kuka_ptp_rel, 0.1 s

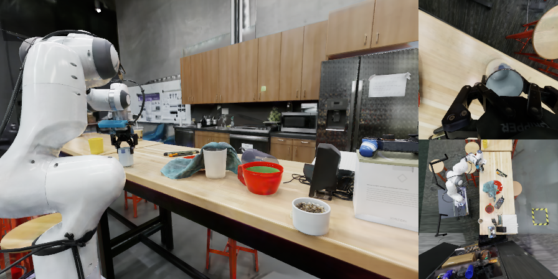R joints 47 15 -7 -99 1 115 24, 479 417 72, -1 0 -100, -28 96 0, 74. Camera -186 -469 288, 85 50 -16, 50 -87 -4

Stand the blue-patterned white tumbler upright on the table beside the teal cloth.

PTP_REL {A1 0.02, A2 -0.31, A3 -0.01, A4 1.50, A5 -0.05, A6 -1.83, A7 0.04}
GRIP(33.2)
